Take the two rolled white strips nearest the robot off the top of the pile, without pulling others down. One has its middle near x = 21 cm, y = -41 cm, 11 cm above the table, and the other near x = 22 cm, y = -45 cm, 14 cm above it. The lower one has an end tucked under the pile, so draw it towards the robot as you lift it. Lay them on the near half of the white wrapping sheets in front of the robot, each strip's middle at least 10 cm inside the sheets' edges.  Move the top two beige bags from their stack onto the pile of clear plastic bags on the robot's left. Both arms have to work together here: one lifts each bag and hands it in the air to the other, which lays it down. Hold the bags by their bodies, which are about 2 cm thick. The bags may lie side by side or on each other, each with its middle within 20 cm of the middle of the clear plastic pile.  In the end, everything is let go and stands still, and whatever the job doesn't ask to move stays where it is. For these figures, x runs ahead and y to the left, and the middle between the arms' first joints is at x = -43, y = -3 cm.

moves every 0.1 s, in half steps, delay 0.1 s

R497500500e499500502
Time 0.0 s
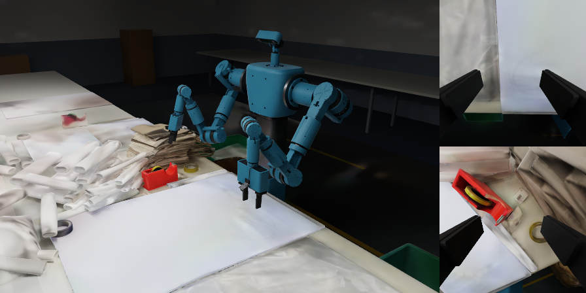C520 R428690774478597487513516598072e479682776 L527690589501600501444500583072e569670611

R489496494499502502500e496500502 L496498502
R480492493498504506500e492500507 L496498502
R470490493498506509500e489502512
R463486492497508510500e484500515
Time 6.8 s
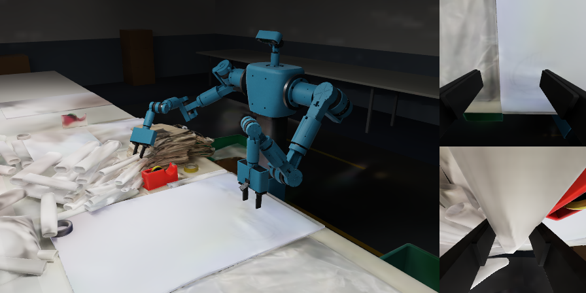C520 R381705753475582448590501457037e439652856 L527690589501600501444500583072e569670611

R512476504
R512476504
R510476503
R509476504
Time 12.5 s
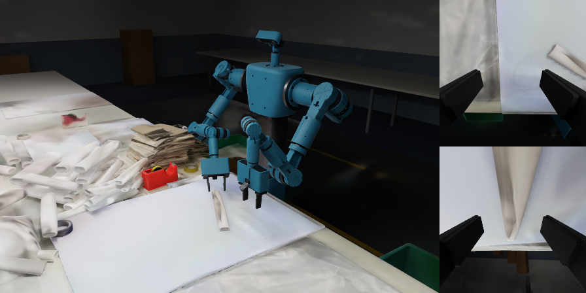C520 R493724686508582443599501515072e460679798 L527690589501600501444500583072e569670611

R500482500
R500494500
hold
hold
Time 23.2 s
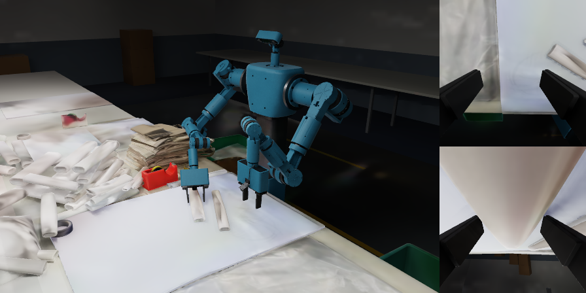C520 R467736679508582443599500515072e451672797 L527690589501600501444500583072e569670611

R498472499
R498472499
R498470499
R500470500
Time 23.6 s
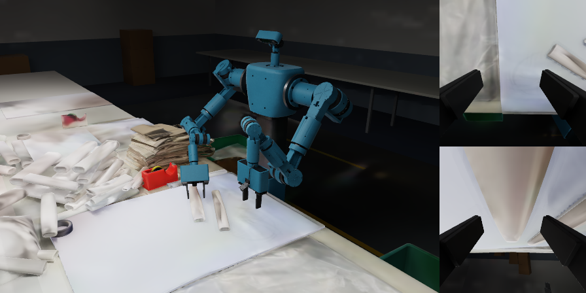C520 R467731679508582443599500515072e450670797 L527690589501600501444500583072e569670611

R498470499
R498484499
R498496499
hold
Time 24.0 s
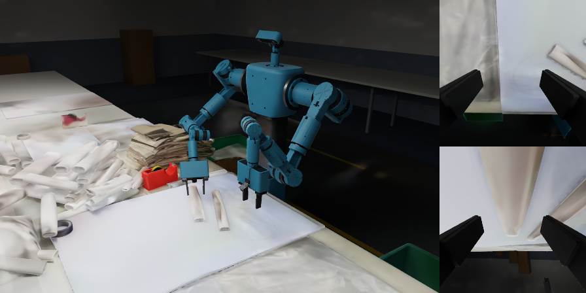C520 R467725678508582443599501515072e448668796 L527690589501600501444500583072e569670611

hold
R491496508500500503500e498500506
R464488528504500505500e490500523
R427478557507498508500e485500544
R395464589509498512500e479500567
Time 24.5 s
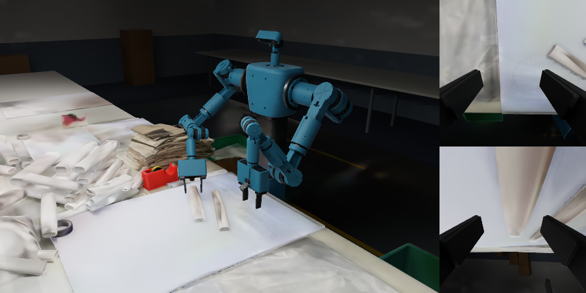C520 R464725681507583444599502515072e447668798 L527690589501600501444500583072e569670611

R375452619511498516500e478498586
R362440646512496517500e478494599
R358430674516494519500e482490610
R366420697516492522500e486486615
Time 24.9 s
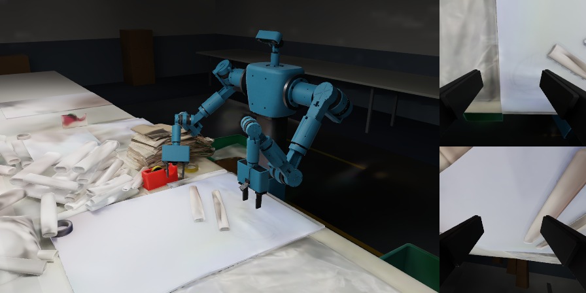C520 R435713711498588453597513521072e443667818 L527690589501600501444500583072e569670611

R379412712517488523500e492482620
R398410721520486523500e499476614
R419408720521486521500e503474608
R440412708520488520500e508474599
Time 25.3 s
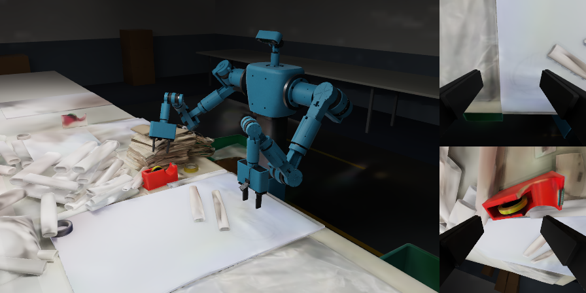C520 R412695756487593466591525534072e442663841 L527690589501600501444500583072e569670611

R460420685518488519500e512476587
R477432656518490516500e512478570
R489450614513494512500e510482550
R495470566507496508500e507488530
